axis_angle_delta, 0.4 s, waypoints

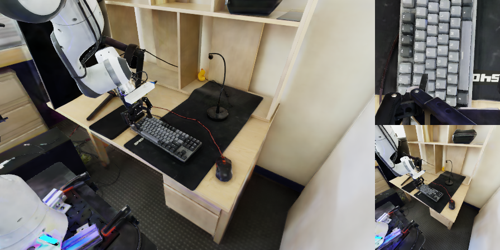R 507 78 85, 10 -34 -94, -99 1 -11, 88. Camera 67 -469 631, 64 44 -63, 57 -82 1

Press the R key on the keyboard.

position: -0.1 -1.2 -2.3; rotation: -0.05 0.96 -0.27 6.5; gripper: 8.8
